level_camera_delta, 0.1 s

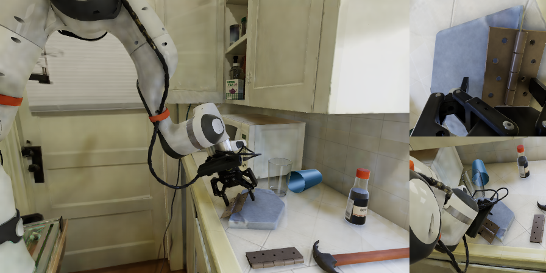R 118 345 614, 36 92 -14, -87 39 31, 88. Camera 366, 0 19 98, 100 0 0

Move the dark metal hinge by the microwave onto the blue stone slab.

R491491496494503476501
